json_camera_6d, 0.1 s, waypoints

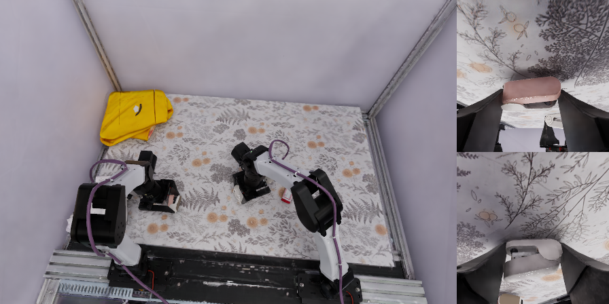R 50 158 1042, -1 52 85, 41 78 -47, 65. L -205 187 1009, 21 54 81, 16 -84 52, 65. Camera 987, 2 -52 -86
{"right": {"position": [0.050, 0.158, 1.042], "rotation": [0.911, -0.344, 0.225, 0.411, 0.780, -0.472], "gripper": 0.065}, "left": {"position": [-0.205, 0.187, 1.009], "rotation": [-0.965, -0.016, 0.261, 0.155, -0.839, 0.521], "gripper": 0.065}}

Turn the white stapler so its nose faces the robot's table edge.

{"right": {"position": [0.050, 0.143, 1.017], "rotation": [0.909, -0.350, 0.226, 0.417, 0.785, -0.458], "gripper": 0.054}, "left": {"position": [-0.206, 0.172, 0.990], "rotation": [-0.965, -0.026, 0.261, 0.163, -0.840, 0.518], "gripper": 0.058}}
